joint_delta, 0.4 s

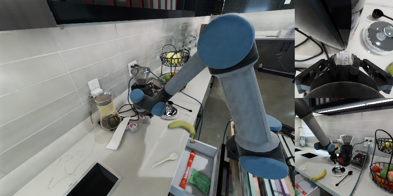R joints -185 -61 114 -152 -115 69, 575 -17 30, 11 -43 -90, -97 -25 0, 54. Camera 228 529 607, 43 -72 -55, -88 -47 -7

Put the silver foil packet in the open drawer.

R496510500487501494496
